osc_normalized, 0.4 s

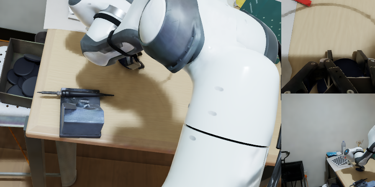R 597 -263 13, -14 -65 -75, -98 21 0, 45. Camera 39 193 867, 42 -40 -82, -34 -90 26

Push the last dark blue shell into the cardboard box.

[0.066, 0.228, -0.042, 0.000, 0.000, 0.027, -0.02]
